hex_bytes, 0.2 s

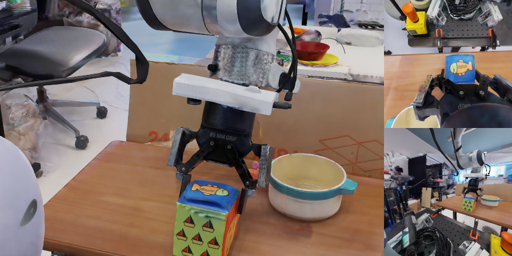R 28 407 620, -20 89 -40, -94 -5 35, 85. Camera 467, 0 42 91, 100 0 0

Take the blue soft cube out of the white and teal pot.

86981172F80B819809000
